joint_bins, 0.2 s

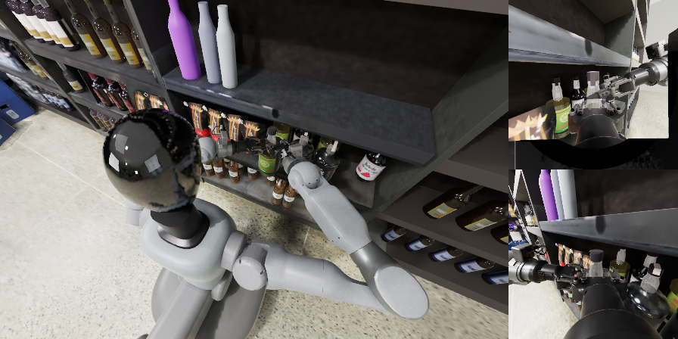R joints -95 -19 83 129 114 -21 9, 489 -65 758, 69 66 -30, 69 -72 -1, 40. L joints 4 -45 18 -129 -83 36 -25, 485 -74 730, 64 -76 -15, -77 -64 -1, 40. Camera -107 -260 1367, 54 25 -80, 42 -91 0

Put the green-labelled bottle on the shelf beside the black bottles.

117 112 127 107 124 138 117 0 117 126 138 150 135 121 145 0
